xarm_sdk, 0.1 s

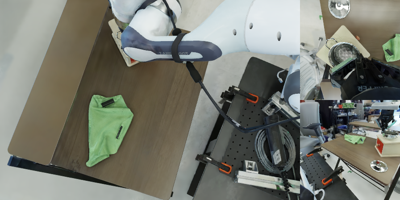R 742 -82 143, 1 1 -100, -19 98 1, 7. Camera 499 255 1102, 10 -19 -98, -89 -46 0
arm.set_servo_cartesian([741.6, -81.9, 142.8, 179.5, 0.8, -168.8])
arm.set_gripper_position(71)

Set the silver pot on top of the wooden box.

arm.set_servo_cartesian([744.2, -86.8, 137.3, 179.8, -0.1, -168.6])
arm.set_gripper_position(2)
